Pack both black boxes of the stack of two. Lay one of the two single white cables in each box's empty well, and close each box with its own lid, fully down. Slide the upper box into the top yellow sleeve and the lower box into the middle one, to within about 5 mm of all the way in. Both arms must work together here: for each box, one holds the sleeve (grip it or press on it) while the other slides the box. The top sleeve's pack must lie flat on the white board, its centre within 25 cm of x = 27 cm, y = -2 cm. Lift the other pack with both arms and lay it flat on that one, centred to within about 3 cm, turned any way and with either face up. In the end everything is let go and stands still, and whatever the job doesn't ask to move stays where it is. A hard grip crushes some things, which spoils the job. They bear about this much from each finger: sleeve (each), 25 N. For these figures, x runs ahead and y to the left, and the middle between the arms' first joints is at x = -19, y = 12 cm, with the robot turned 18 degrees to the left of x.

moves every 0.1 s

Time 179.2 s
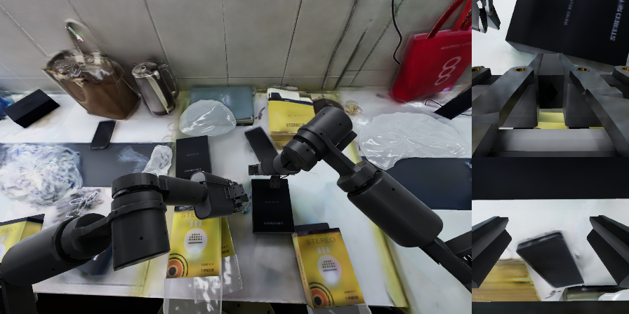C560 R526648319500594534400500500069e582570246 L504633290543588522527511404000e408580240

R500511498 L500488500
R500506495 L499488499e496493508
R500501492 L498487499e494492509
R499500492 L499489500
R501501490499499500500 L495493499499500499500
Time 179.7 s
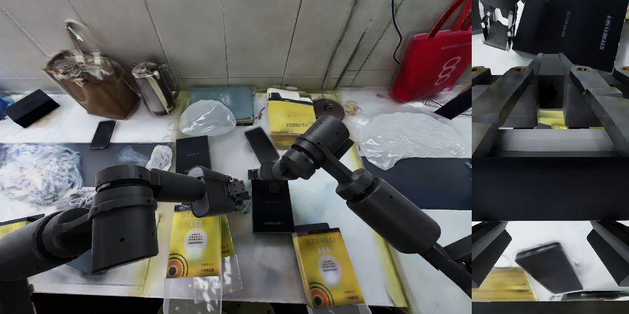C560 R526650316500594534400500500069e583572245 L504626289544587522527510404000e407577243

R500501487 L491494497
R501501485498500500500 L489494496498500500500
R500501484 L490494496
R501501485498501500500 L490494496498500500500
R501501485 L490494496498499499500e489498506
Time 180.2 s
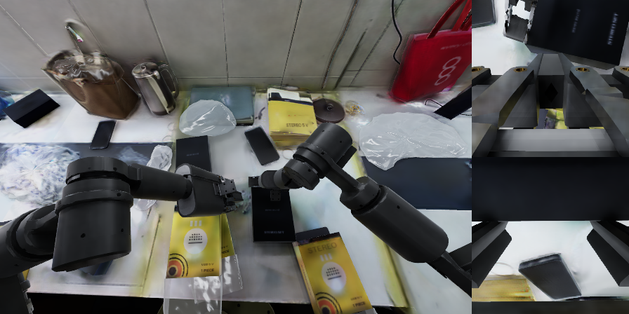C560 R526650309500595532400500500069e585573243 L499622287545587519527507404000e404578244

R500501485498500500500 L490494496498499499500e488498506
R500501485 L489494497
R500501486498500500500 L489497496498500500500
R500501485 L487500495497500500500
R500500485498500500500 L487500495
